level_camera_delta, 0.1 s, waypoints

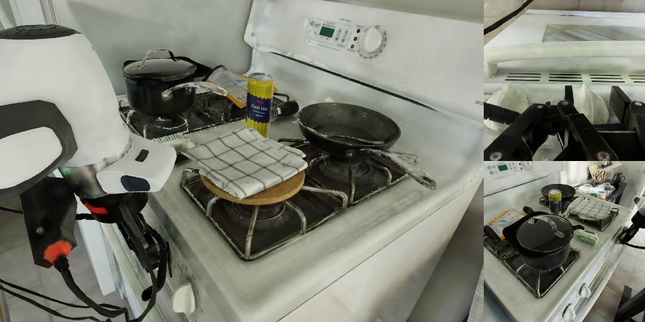R -137 398 345, 14 98 11, -57 -1 82, 44. Camera 351, 2 53 85, 100 -4 0

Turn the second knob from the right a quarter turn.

R505505500499500500501
